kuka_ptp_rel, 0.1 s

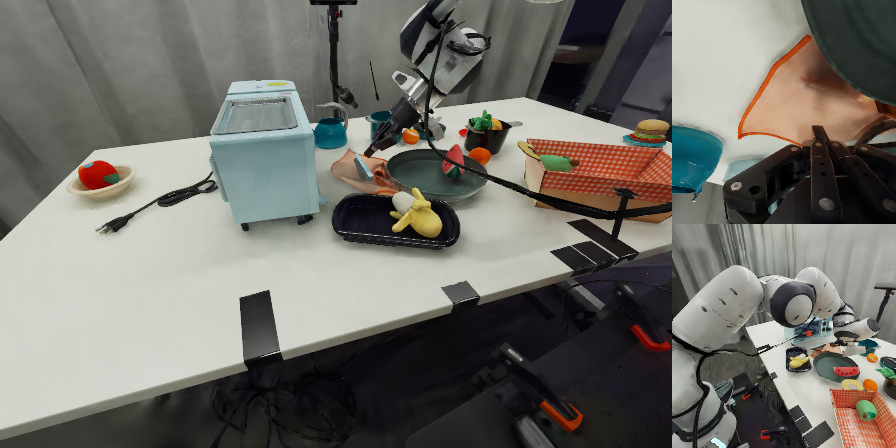R joints -15 53 9 -79 47 131 -109, 770 15 46, 25 61 -75, -92 38 1, 0. Camera 140 393 375, 72 -31 -62, -42 -91 -3

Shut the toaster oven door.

PTP_REL {A1 0.51, A2 0.48, A3 -0.04, A4 0.56, A5 0.10, A6 0.07, A7 0.27}
